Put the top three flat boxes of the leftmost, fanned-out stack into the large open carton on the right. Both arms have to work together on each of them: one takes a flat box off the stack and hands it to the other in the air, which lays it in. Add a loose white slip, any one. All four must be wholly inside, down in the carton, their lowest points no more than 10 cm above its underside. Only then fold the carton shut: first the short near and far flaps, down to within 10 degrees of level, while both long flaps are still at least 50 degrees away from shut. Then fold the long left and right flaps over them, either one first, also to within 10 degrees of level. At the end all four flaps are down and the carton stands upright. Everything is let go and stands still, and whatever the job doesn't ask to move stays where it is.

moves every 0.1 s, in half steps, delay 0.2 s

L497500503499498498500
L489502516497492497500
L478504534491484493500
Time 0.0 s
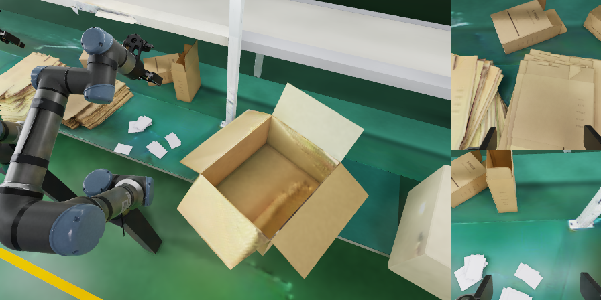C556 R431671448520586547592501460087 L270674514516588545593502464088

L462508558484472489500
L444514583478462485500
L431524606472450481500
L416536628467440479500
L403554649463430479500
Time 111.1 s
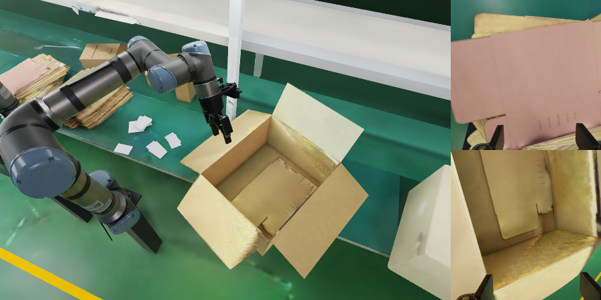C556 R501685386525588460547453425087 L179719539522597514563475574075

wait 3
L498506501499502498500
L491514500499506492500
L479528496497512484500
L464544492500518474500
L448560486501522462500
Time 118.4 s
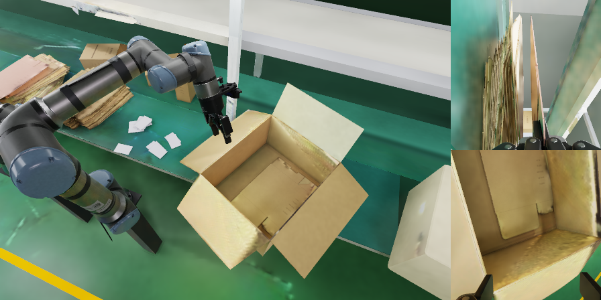C556 R500685386525588460547453425087 L155751528588492547491400499003

L616410487518530507497
L625412487521532508497
L642406486524538509497
L655400485526540510497
L623420486521532508497
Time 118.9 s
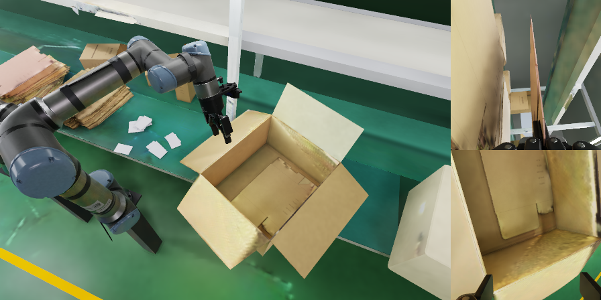C556 R500685386525588460547453425087 L173736526594491532494401490003

L625418487521532508497
L629416486521534508497
L641408484524538509497
L654402483526540510497
L623422486521532508497
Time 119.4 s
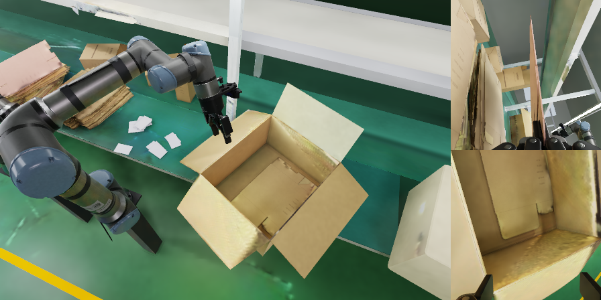C556 R500685386525588460547453425087 L193723524599493514496402480003

L625420487521532508497
L629418486521534508497
L641410484524538509497
L614426487520530506497
L583448490515522504497
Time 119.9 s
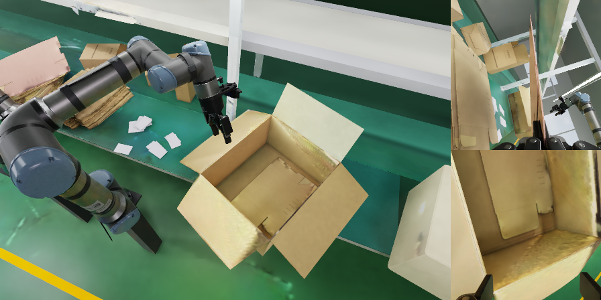C556 R501685386525588460547453425087 L213711522600497495495405469003

L549468492508512503497
L524484496505506502497
L512490497
L506494498
L504496498
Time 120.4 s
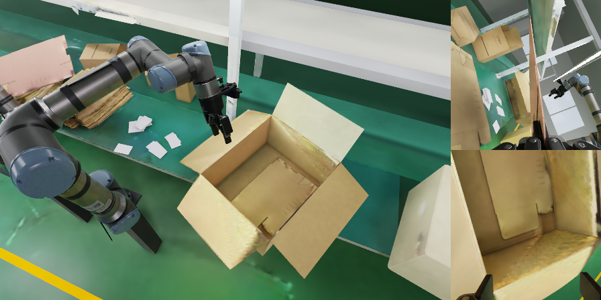C556 R501685386525588460547453425087 L223705521599500486494407464003

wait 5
L506502504
L533500512500504504497
L575500522500508509497
L627498532502516514497
L683494536504522520497
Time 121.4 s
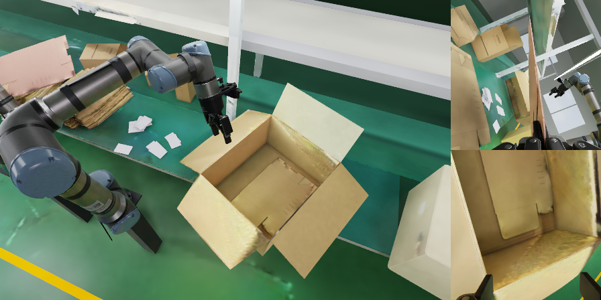C556 R501685386525588460547453425087 L225704522599501485495407463003

L736492533506526524497
L698494523506522519497
L731492511509524520497
L764490490513528520497
L717490487512524517497
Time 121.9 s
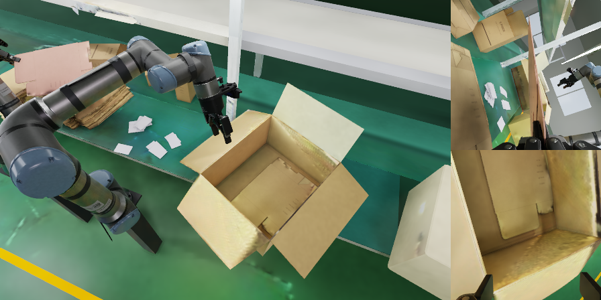C556 R501685386525588460547453425087 L253703526596511474500408462003

L756488463514528518497
L784484431518532516497
L732486437516526513497
L761482402520530511497
L690486420514522507497
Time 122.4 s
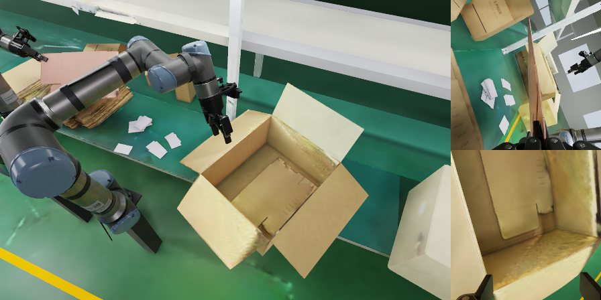C556 R501685386525588460547453425087 L292701522590522461503411455003

L718480384518526505497
L738474345520530502497
L693478366518524501497
L705472330519528498497
L700470302520530496497
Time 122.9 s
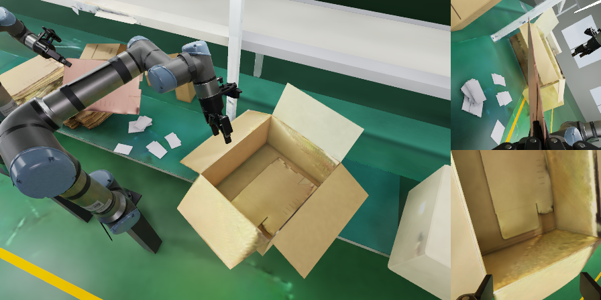C556 R501685386525588460547453425087 L325699506583529452499415447003

L656474337515526495497
L654472311517528493497
L637468299516528491497
L628466288515528489497
L610466291514528487497
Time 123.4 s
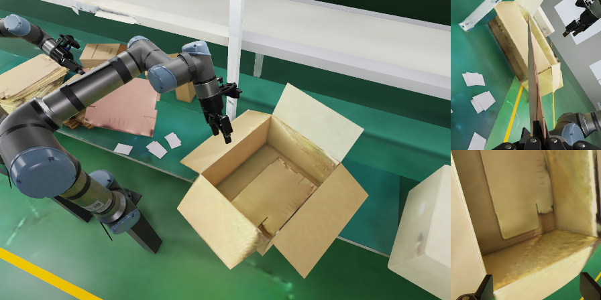C556 R501685386525588460547453425087 L351695480576532443489420440003

L584470316510524489497
L559478359509518490497
L536486406506512493497
L520492446503506497497
L510496472
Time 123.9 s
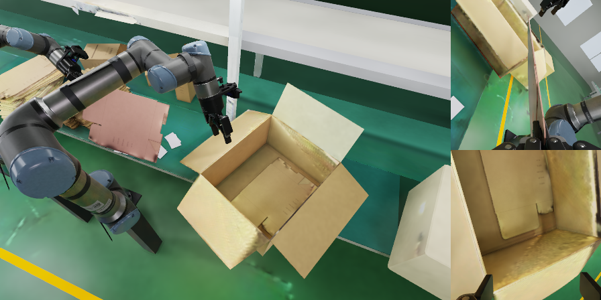C556 R501685386525588460547453425087 L365690453570532436477425438003

L505498487
L502498495
hold
hold
hold
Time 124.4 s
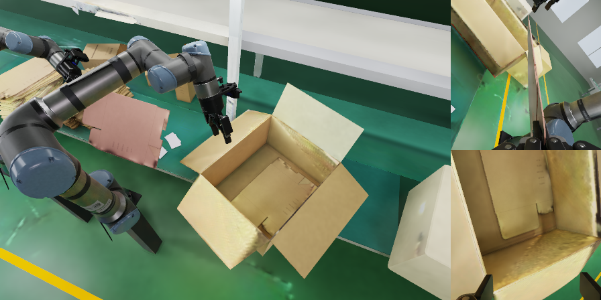C556 R501685386525588460547453425087 L366690449570532436476426438003

hold
R500500504
R492504517503502501500
R481508537503506503500
R465512561507512506500
R448516586508518509500
R429520607507524512500
R410520624506530515500
R389520637505536515500
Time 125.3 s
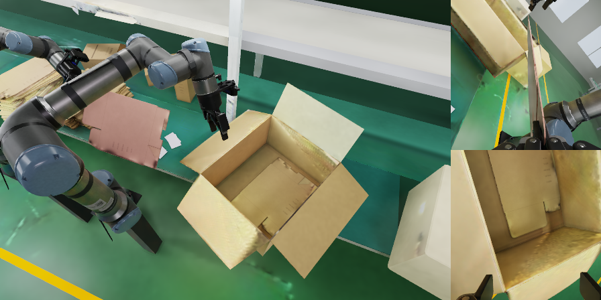C556 R496686394520590462545457422087 L366690449570532436476426438003

R371518645501540517500
R351514650496546517500
R335508648492550517500
R319502642485552515500
R306494632480556513500
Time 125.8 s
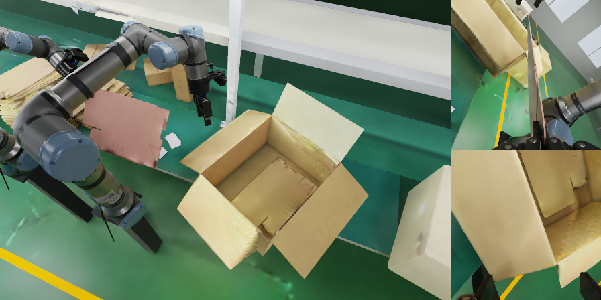C556 R478689415505592460531461414087 L366690449570532436476426438003

R297486621472556510500
R294478609466556506500
R293472596461556501500
R298466581458554499500
R305462569456550495500
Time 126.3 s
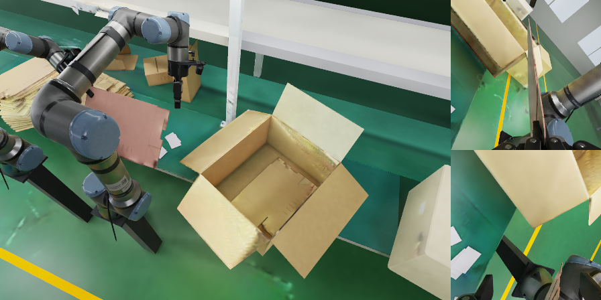C556 R449688434487586450509451413087 L366690449570532436476426438003

R315460556457546490500
R330460545458540488500
R350462537461536486500
R372464527466530486500
R398470520471524489500
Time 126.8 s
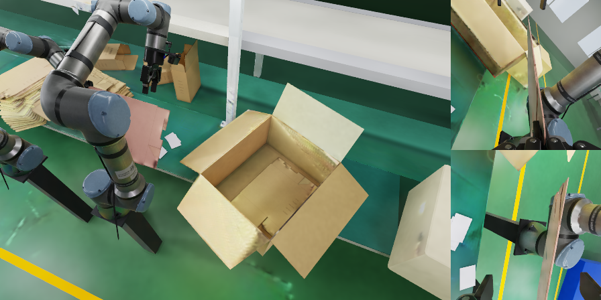C556 R421682443476574437487434426087 L366690449570532436476426438003

R425478513478516490500
R451486508486510493500
R472492506492506497500
R486496504
R494498502
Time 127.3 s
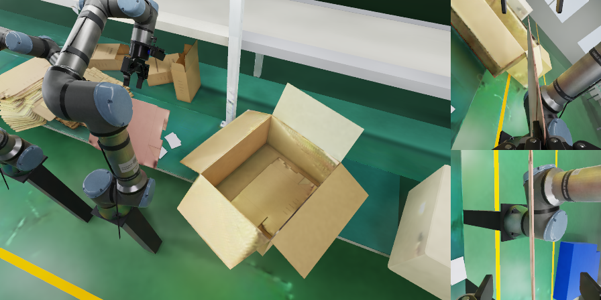C556 R409679446473568431476426437087 L366690449570532436476426438003

R496498502
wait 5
L515474524
L528450549
L541424574
L552408589
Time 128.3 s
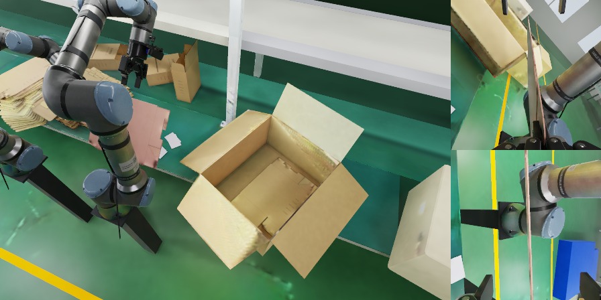C556 R408678446473567431476426438087 L367688451570532436476426438003

L542426571
L530448550
L516470528
L508484514
L505492507
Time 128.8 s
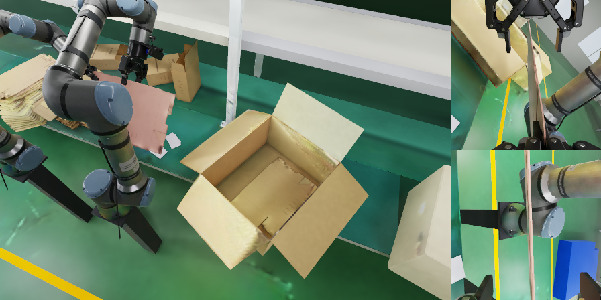C556 R408678446473567431476426438087 L373678461570532436476426437003

L503496501
hold
hold
hold
hold
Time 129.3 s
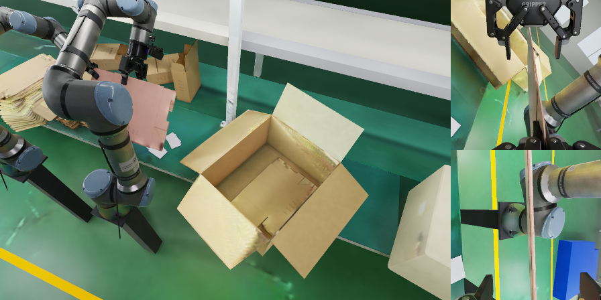C556 R408678446473567431476426438087 L373677462570532436476426438003

hold
hold
hold
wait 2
R500500500500500500460
R500500500500500500460
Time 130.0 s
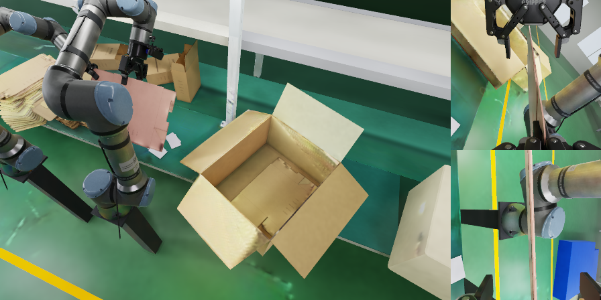C556 R408679446473567431476426438087 L373677461570532436476426438003

R500500500500500500460
hold
R500500500500500500460
R500500500500500500460
R500500500500500500460
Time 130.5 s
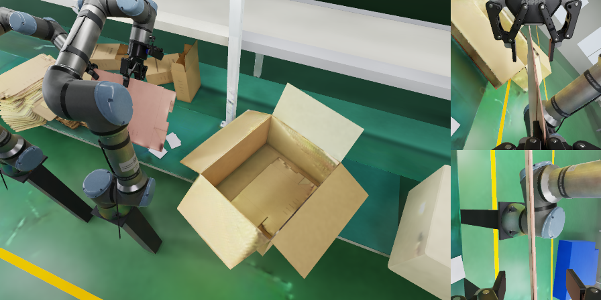C556 R408679446473567431476426438048 L373677461570532436476426438003

R500500500500500500460
R500500500500500500460
R500500500500500500467
R500500500500500500482
R500500500500500500492
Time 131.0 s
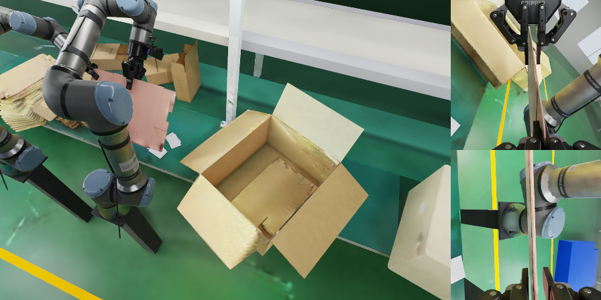C556 R408679446473567431476426438008 L373677461570532436476426438003

R500500500500500500494
hold
hold
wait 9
L500500500502500499540
L500500500502500499540
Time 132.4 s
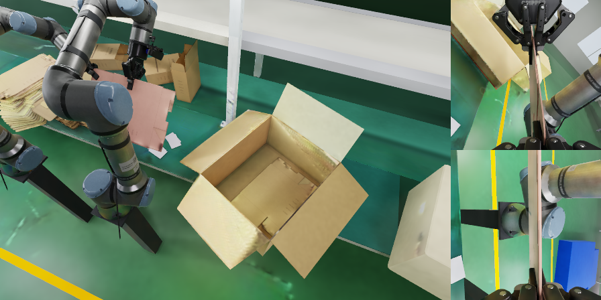C556 R408679446473567431476426438004 L373677461570532436476426438003

L500500500502500499540
L500500500500500500540
L500498500500500500540
L500498500500500500540
L500498500500500500532
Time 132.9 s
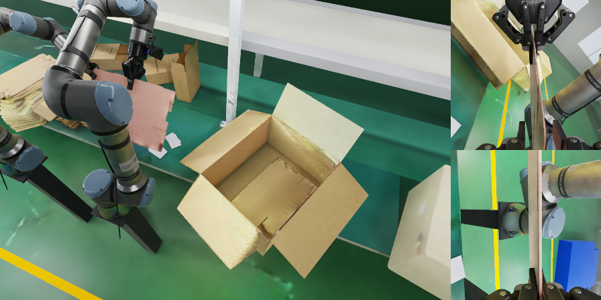C556 R408679446473567431476426438004 L373677462570532436476426437043

L500498500500500500531
L500498500500500500519
hold
hold
hold
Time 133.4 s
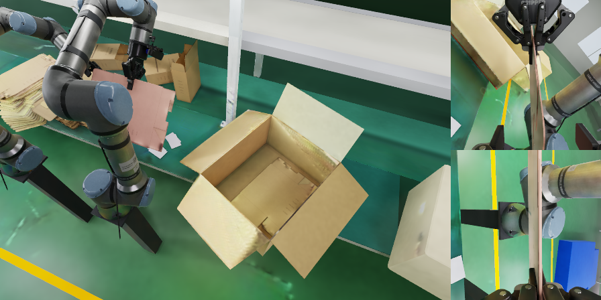C556 R408679446473567431476426438004 L373677461570532436476426437075

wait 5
L489480531
L481458561
L464434579
L450416587
L428410551
L411406515
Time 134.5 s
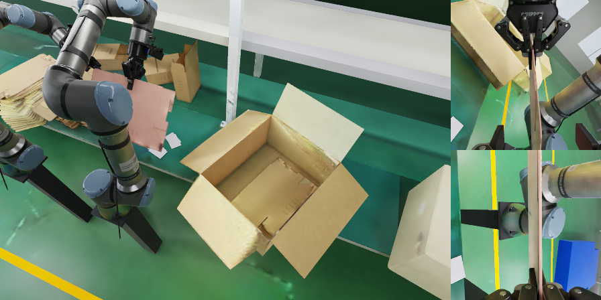C556 R408679446473567431476426438004 L370671468570532436476426437075

L397408479
L391410456
L416432458
L442454466
L467474479
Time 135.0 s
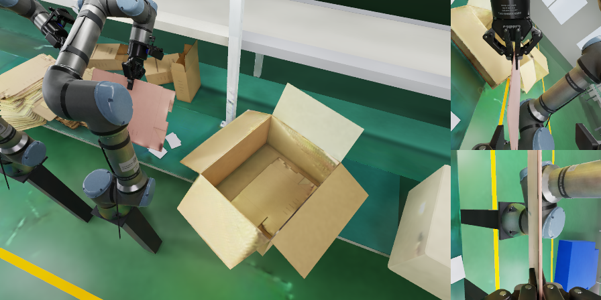C556 R408679446473567431476426438004 L356658469570532436476426437075

L484486489
L491494495
L497496497
hold
hold
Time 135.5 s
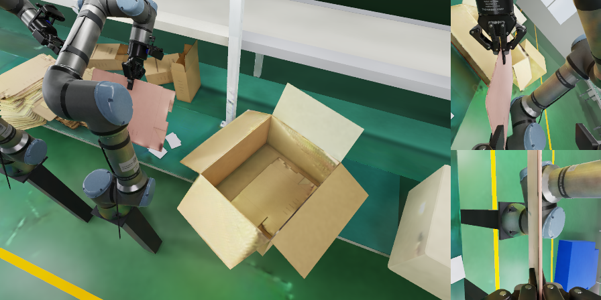C556 R408679446473567431476426438004 L352655466570532436476426437075

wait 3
R507500497500498500496
R523498488504490498496
R552498473508480499496
R584496457514466498496
R620492439521452498496
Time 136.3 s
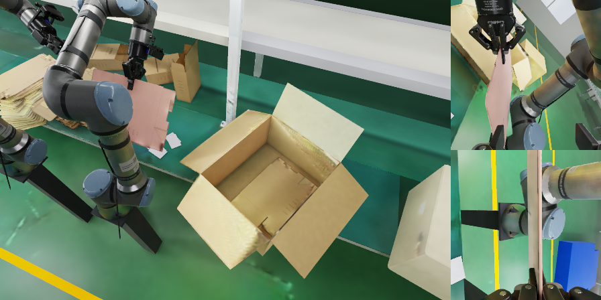C556 R409678445474568431477426437004 L352654466570532436476426437075

R653486425523440497496
R680478411524428494496
R703466399520418491496
R720452389516410487496
R730436381507404482496
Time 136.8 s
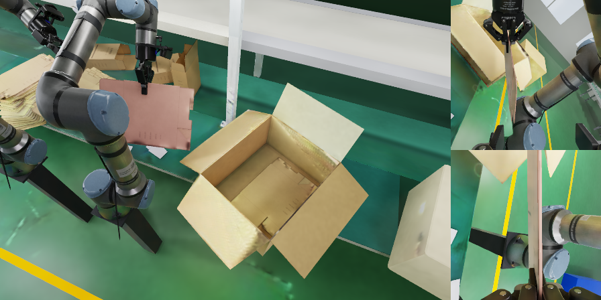C556 R430677435495575434496434425004 L352654466570532436476426437075

R678446408504426483496
R677432401496426480496
R675416396488426477496
R682396382480422474496
R682376371471422469496
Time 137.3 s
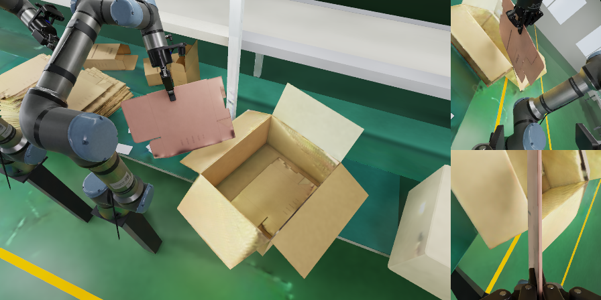C556 R460668419529576442523436427004 L352654466570532436476426437075

R669362366464426468496
R649354366459434466496
R624354370454444465496
R601360380455454467496
R576374393459464470496
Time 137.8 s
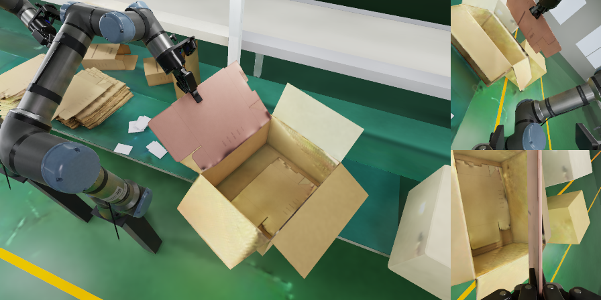C556 R486649400561560449536421451004 L352654466570532436476426437075

R556394413464474477496
R537422434473482483496
R521450458482490488496
R511472476491494493496
R506486489494496496496
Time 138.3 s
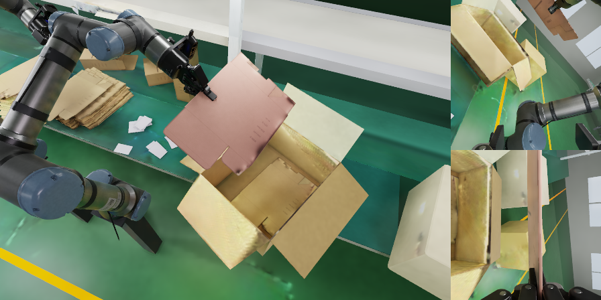C556 R495633387576542450531409472004 L352654466570532436476426437075

R504494494
R503496497
hold
hold
hold
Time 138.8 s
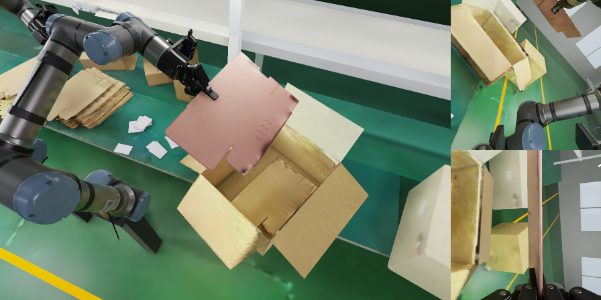C556 R496631385578539451530408475004 L352654466570532436476426437075

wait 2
R502504504
R508514509501502502496
R518530516502504506496
R531550526503508507496
R546572535503510512496
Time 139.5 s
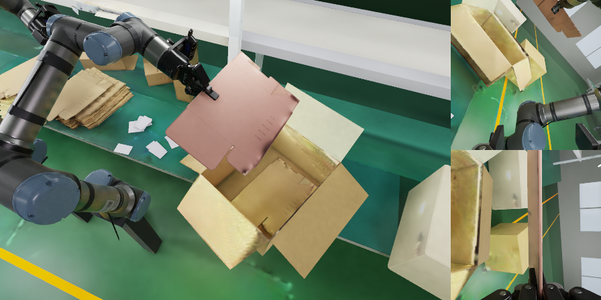C556 R497632385578539450530408475004 L352654466570532436476426437075

R560594542504512514496
R575616546505514517496
R587638545506514519496
R601660541509516520496
R611678535509516520496
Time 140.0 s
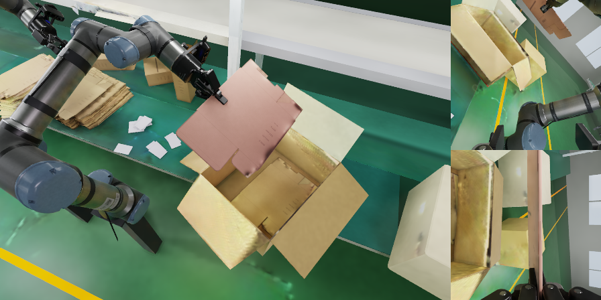C556 R506646392571546447535411470004 L352654466570532436476426437075

R620694524511516521496
R625708511511514521496
R627718497513512520496
R625726483513512520496
R622728469514510518496
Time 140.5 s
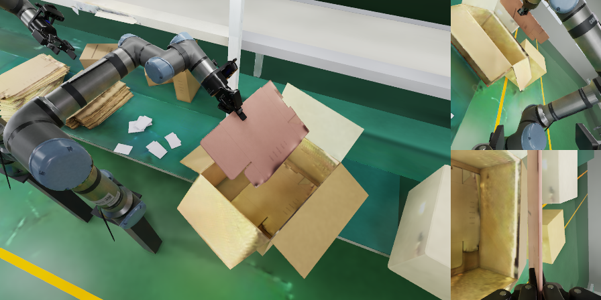C556 R522672395562555444541417463004 L352654466570532436476426437075

R614728455514508518496
R604722444513508516496
R594712435513506514496
R582698432514504511496
R570680430513504510496
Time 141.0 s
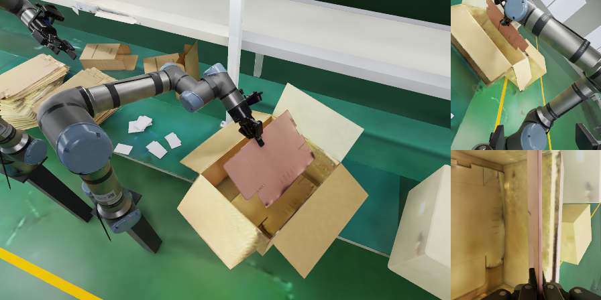C556 R540705390554564446547424456004 L352654466570532436476426437075

R556660432512502508496
R544636440509502505496
R532610449506500504496
R523580462
R514552477
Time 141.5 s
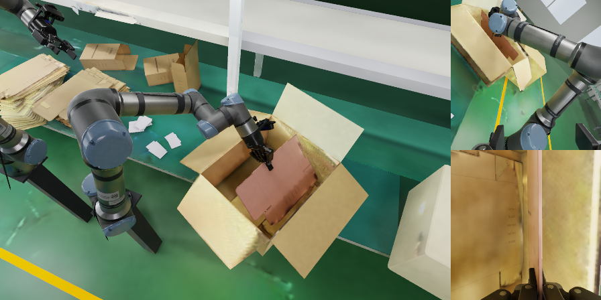C556 R549731379550570449549428450004 L352654466570532436476426437075

R507530486
R504516494
R501510497
R500506500
R500504500
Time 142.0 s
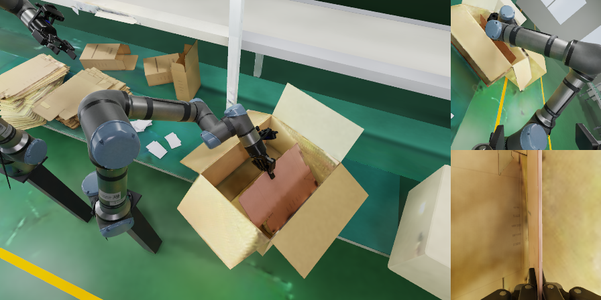C556 R551735377550570449549429450004 L352654466570532436476426437075

hold
hold
hold
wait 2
R500500500500500500540
R500500500500500500540
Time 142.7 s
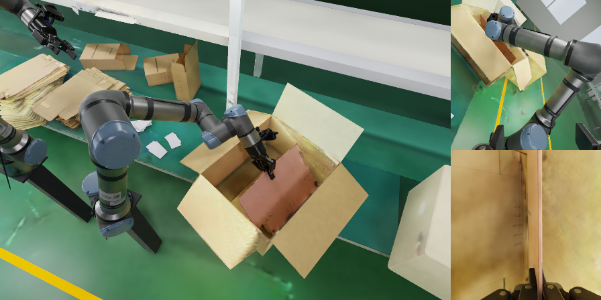C556 R551736377550570449550429450004 L352654466570532436476426437075

R500500500500500500540
R500500500500500500540
R500500500500500500540
R500500500500500500540
R500500500500500500540
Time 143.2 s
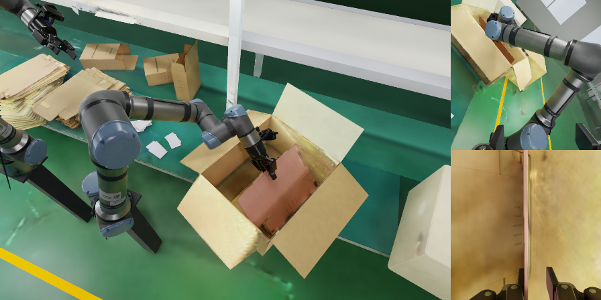C556 R551736377550570449550429450041 L352654466570532436476426437075

R500500500500500500540
R500500500500500500540
R500500500500500500531
R500500500500500500516
R500500500500500500506
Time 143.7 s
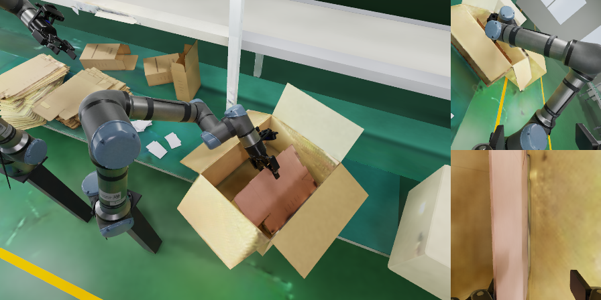C556 R551736377550570449550429450081 L352654466570532436476426437075

hold
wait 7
R498512501503500503500
R499524503506500504500
R497536503508500508500
R497542503508500509500
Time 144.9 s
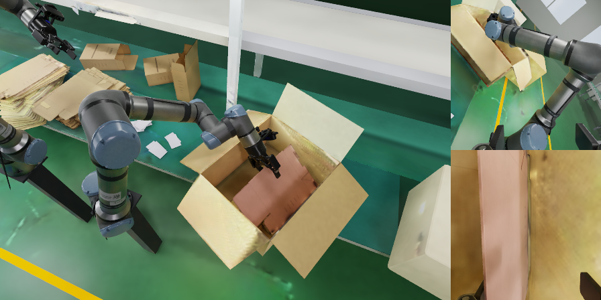C556 R550737377549571450550430450087 L352654466570532436476426437075

R495548504508500509500
R495548504510500509500
R498542505509500507500
R496542506510500509500
R492544508511500510500
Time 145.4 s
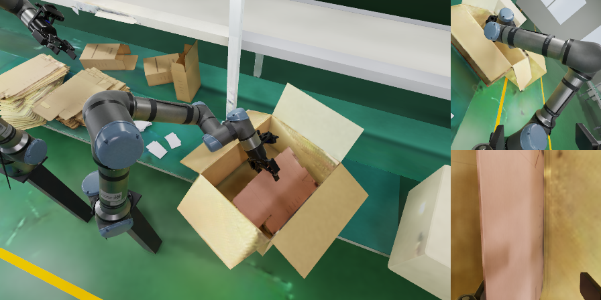C556 R550743377546575453553434446087 L352654466570532436476426437075

R491546508511500510500
R490548511512500512500
R488548512512500512500
R489548514512500512500
R491536510510500509500
